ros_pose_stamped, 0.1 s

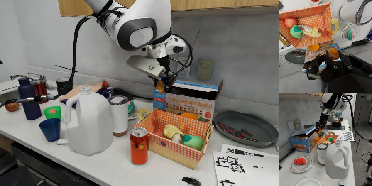R 678 40 220, 39 19 -90, -5 98 19, 46. Camera 178 -348 448, 64 67 -38, 72 -70 -1
pose: {position: {x: 0.6779, y: 0.0401, z: 0.2201}, orientation: {x: -0.008, y: 0.975, z: 0.098, w: 0.200}}
gripper: {position: 0.0457}

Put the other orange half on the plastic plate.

pose: {position: {x: 0.6604, y: 0.0770, z: 0.2317}, orientation: {x: 0.028, y: 0.971, z: 0.080, w: 0.223}}
gripper: {position: 0.0061}
